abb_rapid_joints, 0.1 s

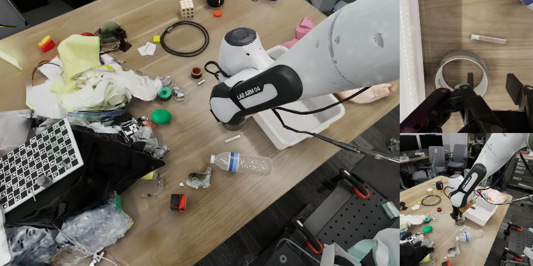R joints 22 36 -15 -115 14 148 5, 584 62 84, -3 0 -100, 15 99 -1, 41. Camera 310 406 826, 35 -28 -89, -62 -78 0
MoveAbsJ [21.7,36.4,-15.3,-115.3,14.3,147.9,4.5], vmax, fine, tool0;
g_MoveTo 41.5;

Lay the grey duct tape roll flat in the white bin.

MoveAbsJ [21.3,38.7,-14.9,-113.0,14.6,149.6,4.6], vmax, fine, tool0;
g_MoveTo 41.0;
